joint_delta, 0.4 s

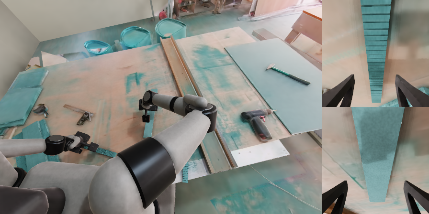R joints -61 32 -81 -91 -61 -18 -53, 466 -54 46, 36 -1 -93, 2 100 -1, 74. L joints -66 83 -115 -130 -28 45 -40, 191 317 43, 6 28 -96, -98 20 0, 53. Camera 41 -221 733, 53 12 -84, 8 -99 -9

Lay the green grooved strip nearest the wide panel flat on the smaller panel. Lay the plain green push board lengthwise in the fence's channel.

R519473508547478486520502 L535479514522515514526502
